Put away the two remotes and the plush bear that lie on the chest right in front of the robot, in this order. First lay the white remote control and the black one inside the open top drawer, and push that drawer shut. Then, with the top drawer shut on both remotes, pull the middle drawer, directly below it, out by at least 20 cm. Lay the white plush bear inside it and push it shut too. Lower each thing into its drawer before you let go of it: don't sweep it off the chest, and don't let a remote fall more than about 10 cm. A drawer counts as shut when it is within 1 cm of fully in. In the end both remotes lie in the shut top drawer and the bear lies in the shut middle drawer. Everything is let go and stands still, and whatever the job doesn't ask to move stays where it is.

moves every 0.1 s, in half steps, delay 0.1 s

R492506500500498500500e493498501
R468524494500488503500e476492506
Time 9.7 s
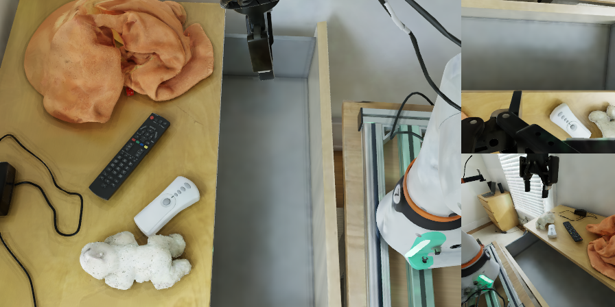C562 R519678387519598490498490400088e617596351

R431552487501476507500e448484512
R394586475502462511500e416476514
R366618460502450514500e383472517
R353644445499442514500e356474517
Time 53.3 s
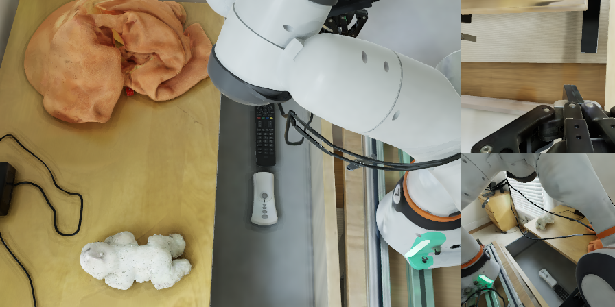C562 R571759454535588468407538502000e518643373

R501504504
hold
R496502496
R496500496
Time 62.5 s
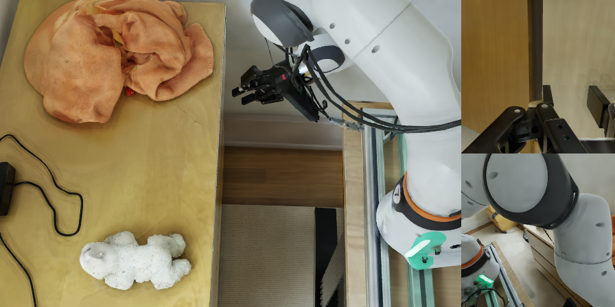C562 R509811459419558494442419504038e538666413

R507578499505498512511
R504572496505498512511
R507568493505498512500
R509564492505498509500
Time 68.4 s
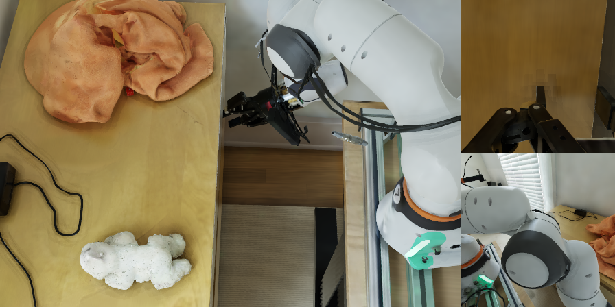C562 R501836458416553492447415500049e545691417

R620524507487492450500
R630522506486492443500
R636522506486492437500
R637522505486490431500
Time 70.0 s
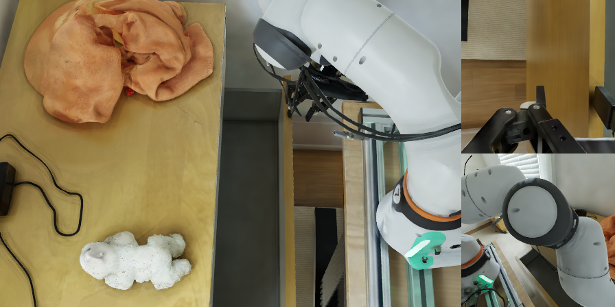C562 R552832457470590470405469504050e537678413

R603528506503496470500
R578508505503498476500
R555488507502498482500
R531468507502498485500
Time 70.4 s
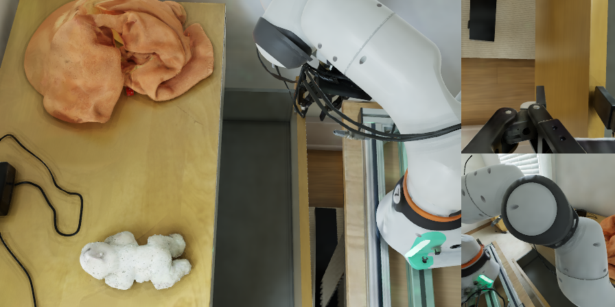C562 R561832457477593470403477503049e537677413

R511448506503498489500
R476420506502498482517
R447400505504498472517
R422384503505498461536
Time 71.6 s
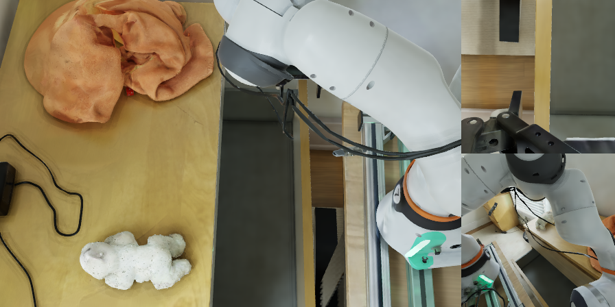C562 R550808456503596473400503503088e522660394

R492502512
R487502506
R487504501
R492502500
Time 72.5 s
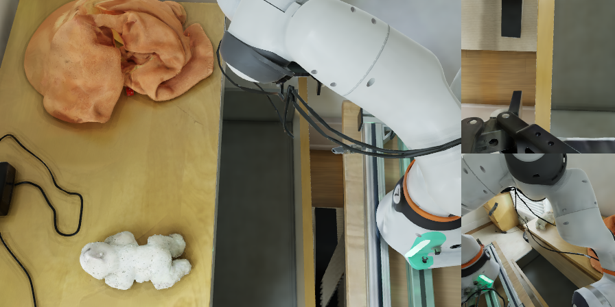C562 R549808458503597474400504502088e523660395

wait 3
R497494497e501494501
R493480493497500500500e506476500
R485460484494500500500e514450501
R477434475494502500500e524416500
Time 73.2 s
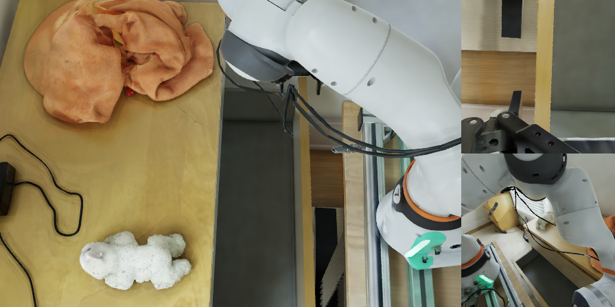C562 R549807458504596473400504501088e523658395

R466408466493500501500e537382496
R457382455494500503500e553354490
R452362447494496505500e572332481
R449346441495492507500e592318470
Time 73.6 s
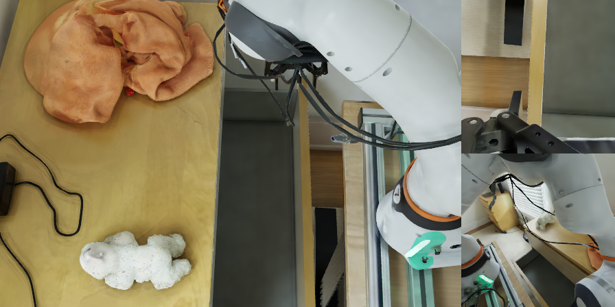C562 R544796455506595471400507499088e528645395

R452334438500488508500e611314459
R453328437505484509500e630316447
R459326437509482510500e645326433
R465328437514480512500e655342421
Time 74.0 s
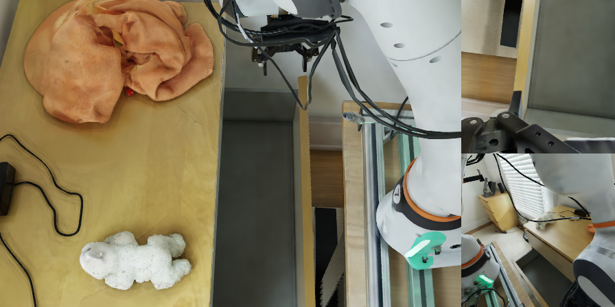C562 R536773451507596473401505490088e541622390

R473336438519478512500e660362411
R482348441522478512500e657384406
R487364441524478511500e652408405
R493384444524480511500e637430410
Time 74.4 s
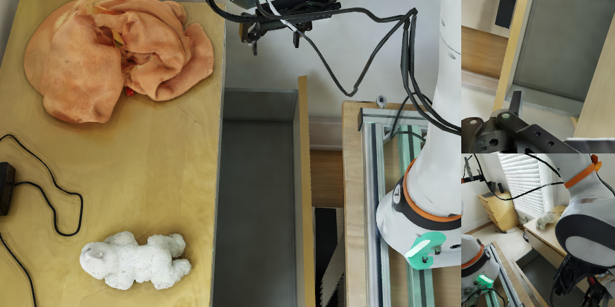C562 R529748447505599486403502477088e561602379

R499406452521484508500e617450421
R508432458517488506500e591466434
R513462464510494502500e562480455
R514490468e532490476
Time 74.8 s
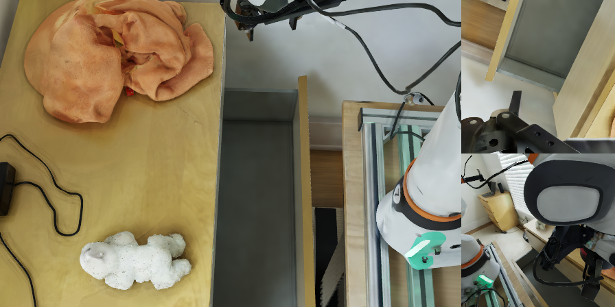C562 R526731444500600500405500468088e578594368

R514510474
R512520478
R509524481494502497500
R509524483494502497500
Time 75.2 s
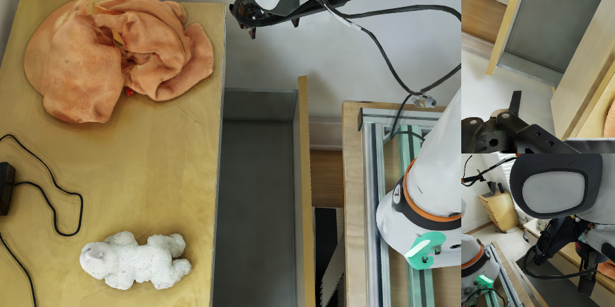C562 R527729442499600502406500467088e583593364

R509522483494502497500
R506520486494502497500
R503514492
R500510497
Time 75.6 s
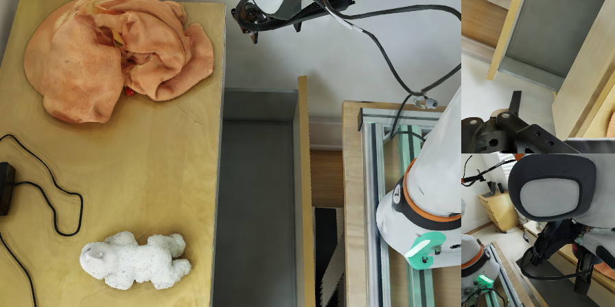C562 R528730441500600501406500467088e583593365

R500506500
R499504501
R497500503
R496498504
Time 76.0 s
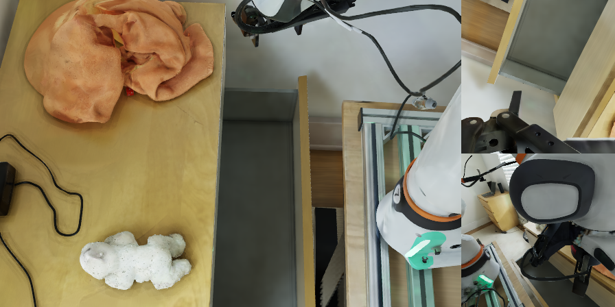C562 R528732440501600500405501467088e582593365

R496498504
R496498501
hold
hold
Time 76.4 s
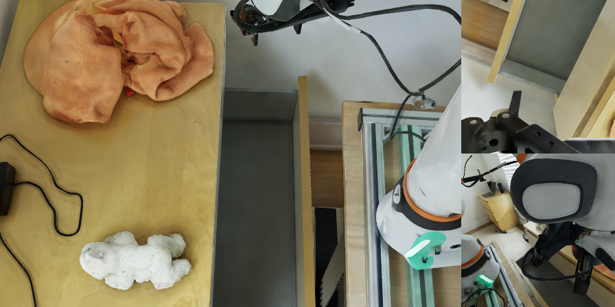C562 R528731440500600500405500468088e582593365

R485490487500490500500
R470480476500482500500
R452468460500470500500
R443456446499460499500
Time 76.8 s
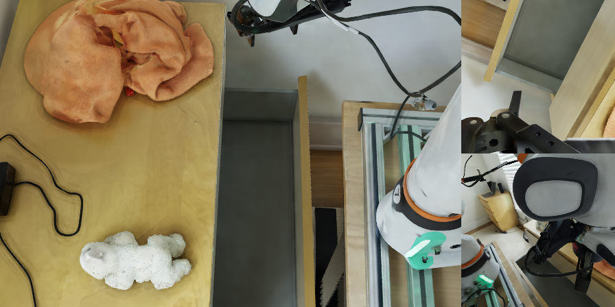C562 R525731439500600500407500464088e581593365

R453456448499462499500
R457456441500464500500
R462460434500464500500
R465464432500464500500
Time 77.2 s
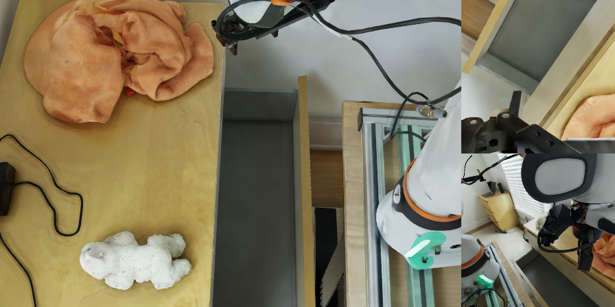C562 R515727432500600500414500450088e582593363

R467472422500464500500
R469478415501466499500
R470482408501466499500
R486486431501474499500
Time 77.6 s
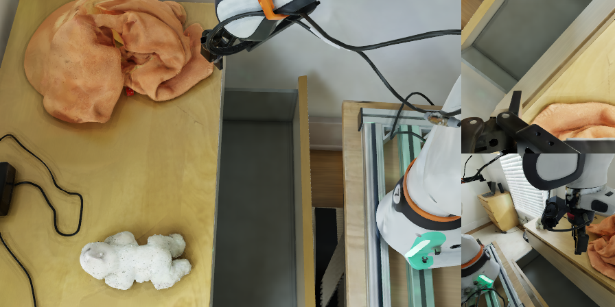C562 R507724421500600499423500437088e584592360

R488486433501474499500
R488488430501472499500
R481488417503470500500
R489488434501476501500
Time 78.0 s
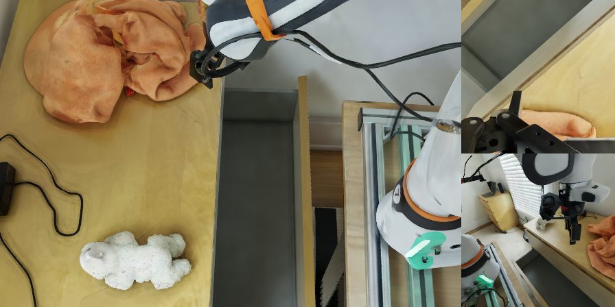C562 R502723411500600499431500428088e584592358

R488488430501476501500
R485488430501474501500
R478488420500470500500
R486490434500476500500
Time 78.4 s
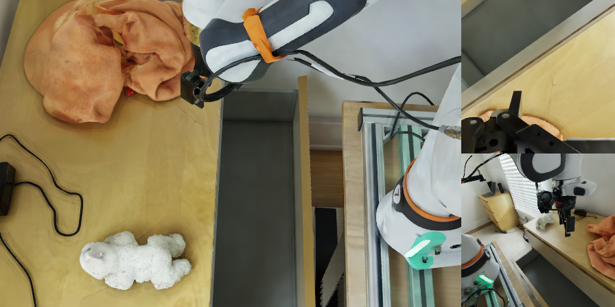C562 R497723401500600500440500420088e585592356

R485490433500476500500
R482488430500474500500
R476488420500472500500
R485488438500478500500
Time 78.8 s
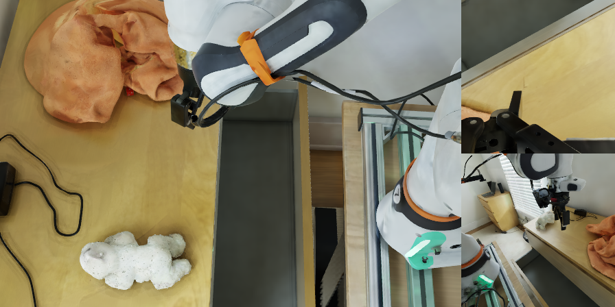C562 R492723391501600500449500414088e584592355

R480488437500476500500
R476488435500474500500
R470486425500472500500
R479490441500478500500
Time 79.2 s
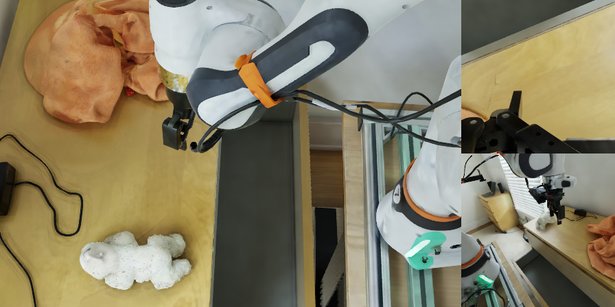C562 R488722380500600500459500409088e584592354

R475492439499476499500
R472494436500474497500
R464496427500472497500
R473498443500478497500
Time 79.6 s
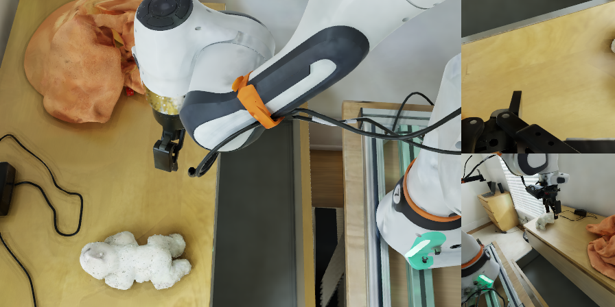C562 R483721370499600500470500405088e583592352

R470498441500476497500
R469498439500474497500
R462496429500472497500
R471498445500478497500
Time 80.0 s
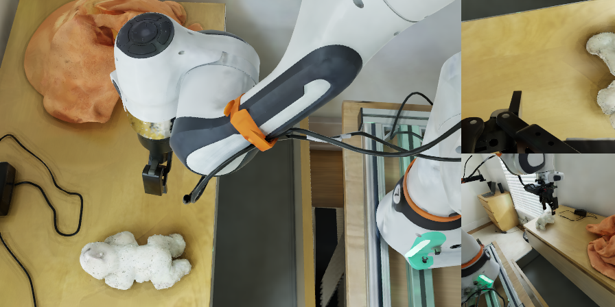C562 R478720360499600500481500402088e579592352

R469498442500476497500
R466498439500474497500
R464496433500472497500
R471498445500478497500
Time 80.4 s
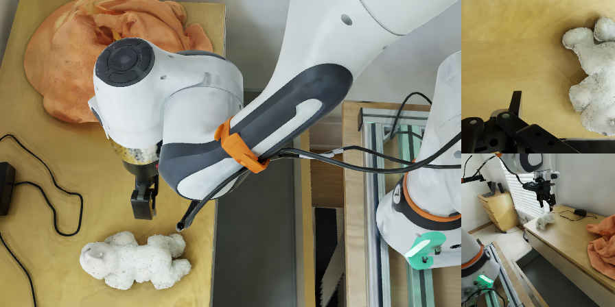C562 R473720350499600500492500400088e575593351

R475498452500480497500
R478498464500482497500
R479496468500482497500
R482496471500484497500
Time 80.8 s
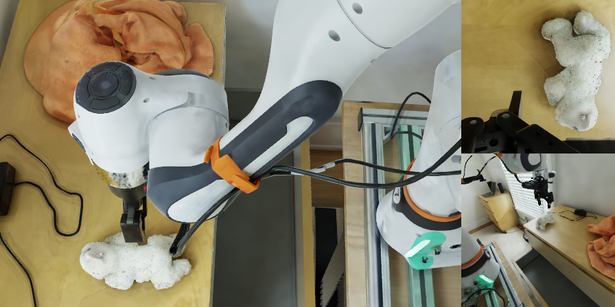C562 R469720342499600500500500400088e571594350

R486496475501486499500
R488498481501488499500
R491498484501488499500
R492496488501490499500
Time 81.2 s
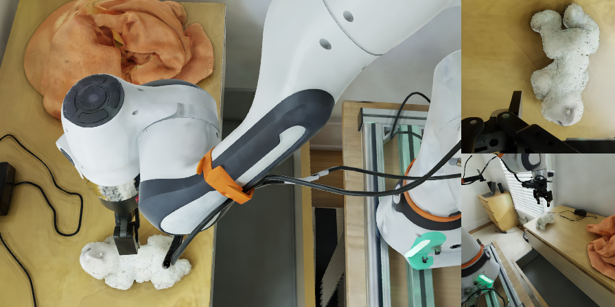C562 R466720337499600499505499400088e569594349

R492496488501490499500
R493496490503490497500
R496496493503492497500
R499496499503492497500
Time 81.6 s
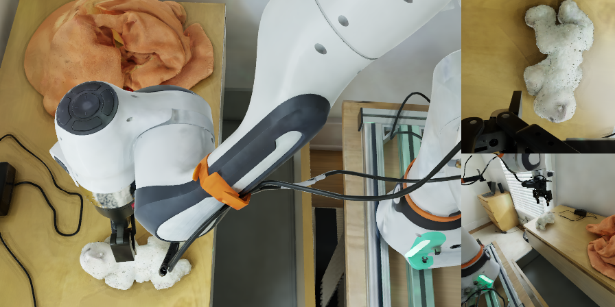C562 R465720334499600499508499400088e567595349

R501496504501494499500
R501496507501494499500
R502496509
R502496509
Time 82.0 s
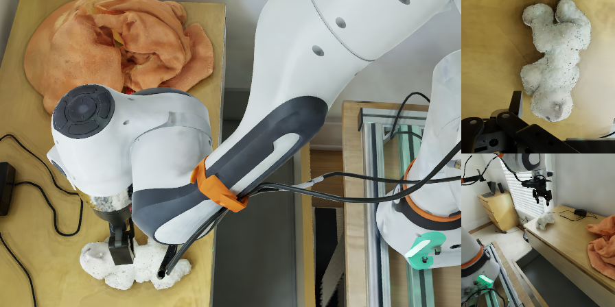C562 R464720334500600499509499400088e567595349

R502496509
R501496507
R501498507
R501498507
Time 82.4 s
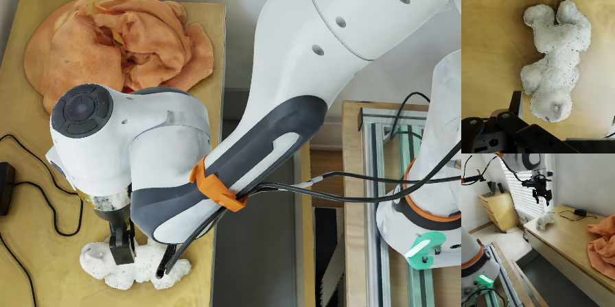C562 R464720334500600499511499401088e567595349

R501498504
hold
hold
hold
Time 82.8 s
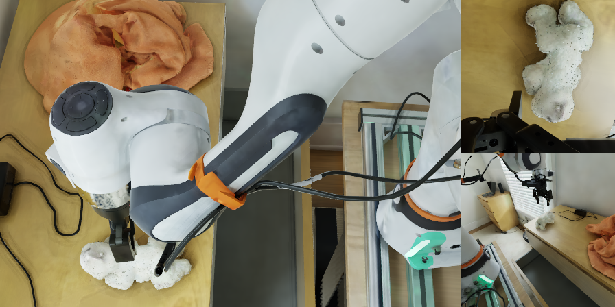C562 R464720335501600499511499401088e567595349

hold
hold
hold
R501518499503508500500
R502538496503514500500
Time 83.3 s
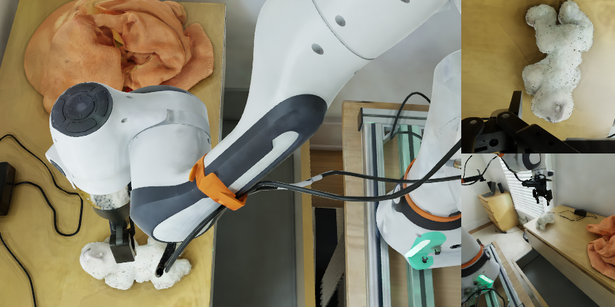C562 R464720334500600499512499401088e567595349

R502568490500522500500
R501594483500528500500
R497590484500524503500
R494590484500518503500
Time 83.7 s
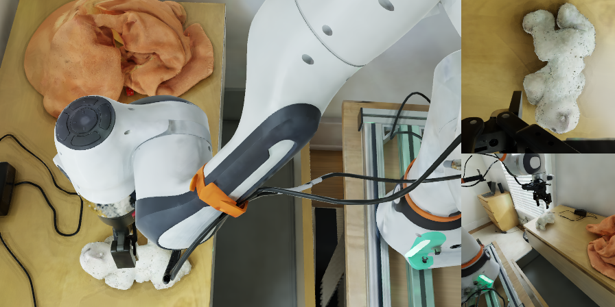C562 R466726334502600501503501400088e563596349

R492586485498514504500
R492584488498510504500
R493586490498506504500
R495564491
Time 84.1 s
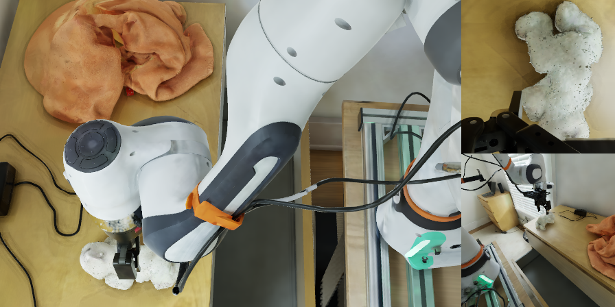C562 R465737333502600500497500400088e556599349

R493560493
R493554495
R493552495
R493544495
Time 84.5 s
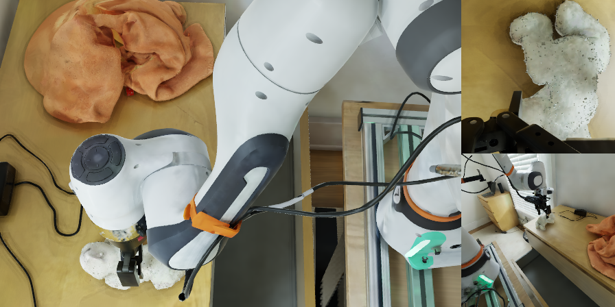C562 R466744333502600500497500400088e551602349

R494540497
R492536497
R492536497
R492536497
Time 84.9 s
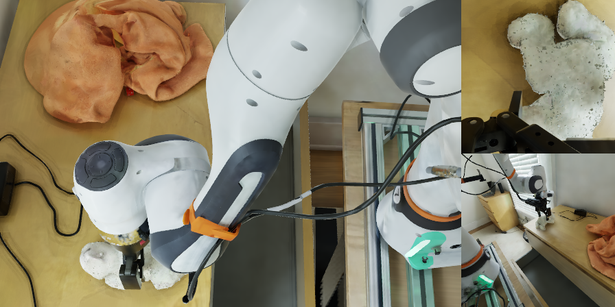C562 R466749333502600500497500400088e548603349

R492536497
R492534497
R490532495
R490526495
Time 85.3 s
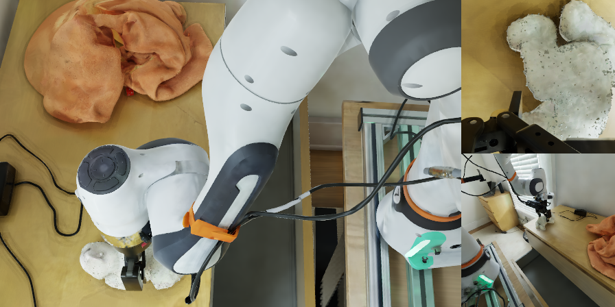C562 R466752333502600500497500400088e546605349

R490520495
R490516495
R490514495
R490514495
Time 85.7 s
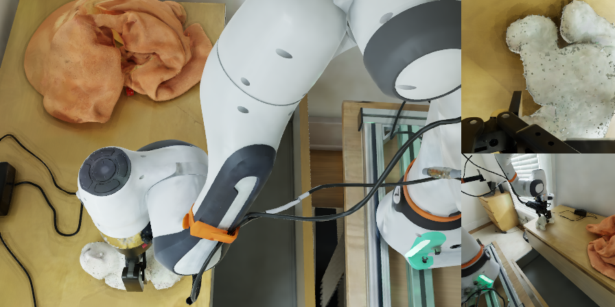C562 R466753333502600500497500400088e545605349

R490514495
R493512495
R496510496
R496504498
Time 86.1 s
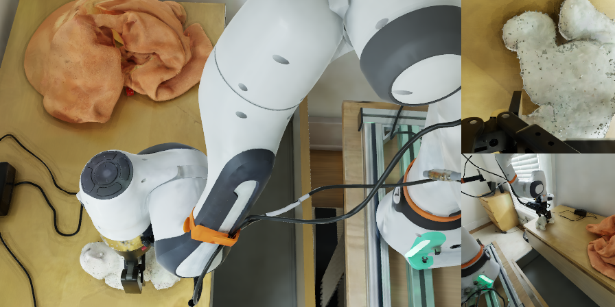C562 R465754332501600500496500400088e544606349

hold
hold
hold
hold
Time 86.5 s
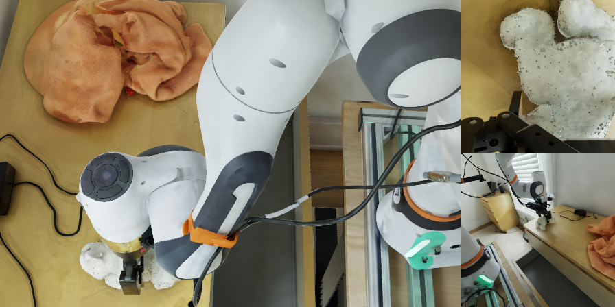C562 R464755332500600500495500400088e544606348

hold
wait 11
R503498500500500500460
R503498500500500500460
R503498500500500500460
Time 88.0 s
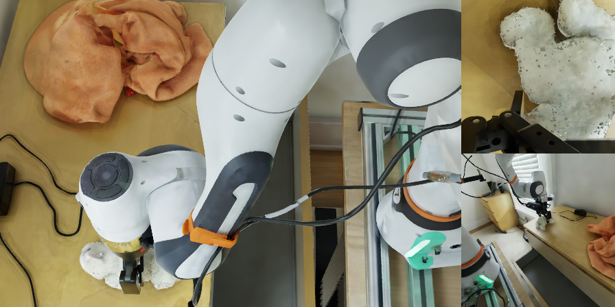C562 R464755332500600500495500400080e544606348

R503498500500500500460
R503500500500500500460
R504500502500500500460
R504500502500500500460
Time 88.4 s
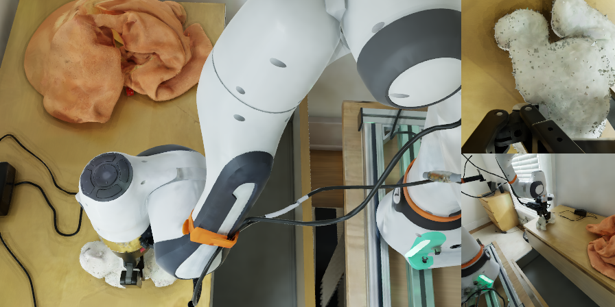C562 R464755332500600500495500400060e544606348

R504500502500500500460
hold
hold
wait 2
R500472500
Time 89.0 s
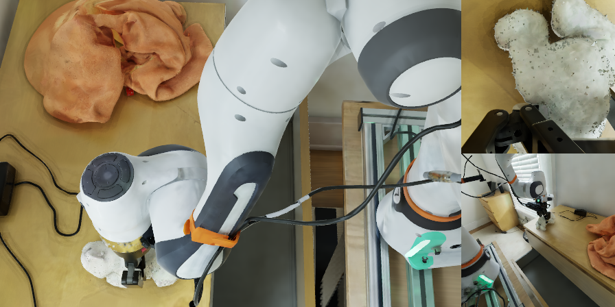C562 R465755332500600500495500400060e544606348

R499444501
R500400500
R501362501
R518352516499506499490
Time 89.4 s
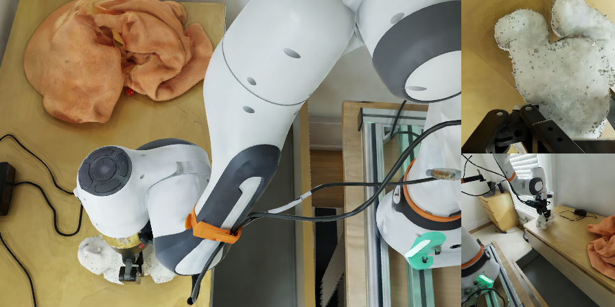C562 R464748333500600501495501400060e549603349

R533356530499512499490
R552396548496522498490
R564434558496532498490
R558466552494532500490
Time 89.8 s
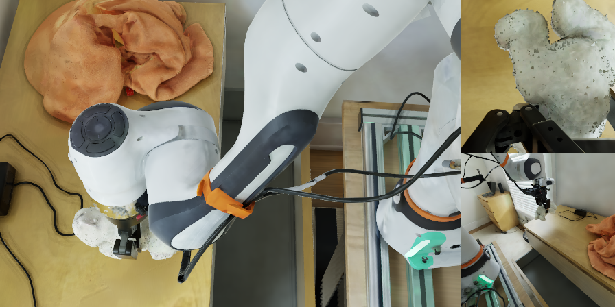C562 R467729338500600502488502401060e564596349

R560484554494534500490
R558490555494538500490
R557492557494538500490
R555492561494540503490
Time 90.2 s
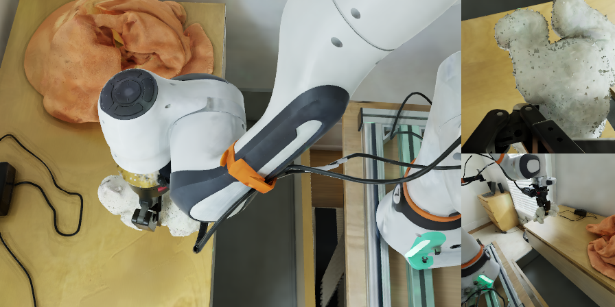C562 R477727349501600503473503404060e573593350

R555490564494540503490
R552490561496540504490
R551490562496540504490
R551490562494540505490
